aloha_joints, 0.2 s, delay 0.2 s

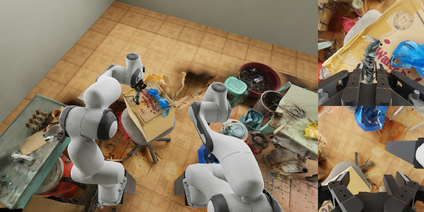R joints 0 -40 1 -154 0 111 45, 321 -276 428, -4 -1 -100, -100 -3 4, 85. L joints -2 11 -13 -115 2 126 -56, 573 135 352, 0 -2 -100, -7 -100 2, 19. Camera -116 -4 1388, 48 -1 -88, 3 -100 2
[-0.030, 0.195, -0.221, -2.005, 0.028, 2.202, -0.977, 0.22, 0.005, -0.704, 0.011, -2.687, -0.006, 1.944, 0.778, 1.00]

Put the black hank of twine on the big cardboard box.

[-0.034, 0.198, -0.219, -2.007, 0.058, 2.200, -0.986, 0.00, 0.005, -0.704, 0.011, -2.687, -0.006, 1.944, 0.778, 1.00]
